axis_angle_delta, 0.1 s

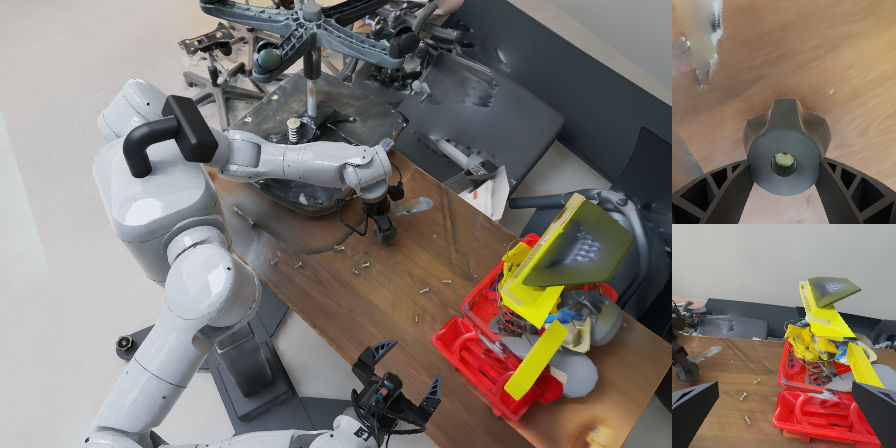R 258 -420 331, 89 36 -29, 38 -92 2, 90. L 464 -12 65, 17 -12 -98, -16 -98 9, 45. Camera 6 -584 1216, 26 47 -84, 88 -48 0

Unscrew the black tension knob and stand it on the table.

right gripper: 8.9
left position: 0.7 0.5 0.0; rotation: 0.78 0.63 0.04 2.8; gripper: 4.1
